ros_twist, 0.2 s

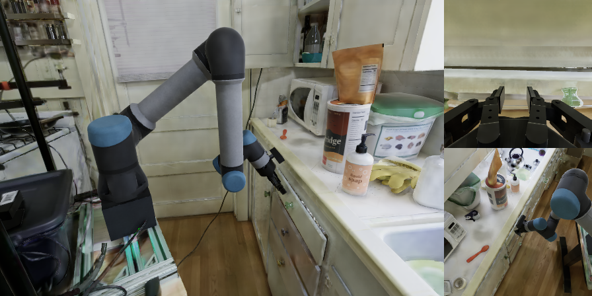R 586 -99 -126, 52 -21 -83, -39 -92 0, 32. Camera 11 -694 384, 42 83 -37, 88 -47 -4

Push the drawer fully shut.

twist: {linear: {x: 0.013, y: -0.002, z: 0.000}, angular: {x: -0.02, y: -0.04, z: 0.00}}
gripper: {position: 0.032}
